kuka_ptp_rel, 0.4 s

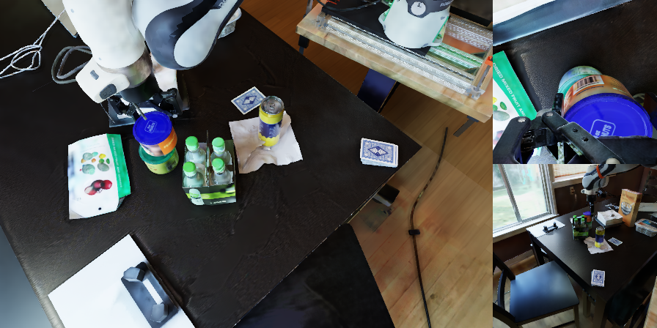R joints -33 57 10 -65 -10 120 -57, 675 -344 128, -3 1 -100, -58 82 3, 80. Camera 892 80 731, -37 -28 -89, -60 80 0

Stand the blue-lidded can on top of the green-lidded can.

PTP_REL {A1 -0.07, A2 0.70, A3 0.03, A4 0.20, A5 0.21, A6 0.43, A7 0.06}
GRIP(39.9)
